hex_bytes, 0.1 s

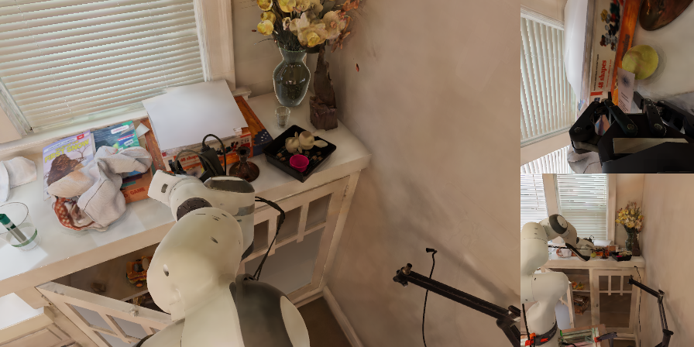R -220 701 645, -29 55 79, 36 82 -44, 54. Camera 749, 0 72 69, 100 0 0

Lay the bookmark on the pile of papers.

7FC7FB7FE800800800632
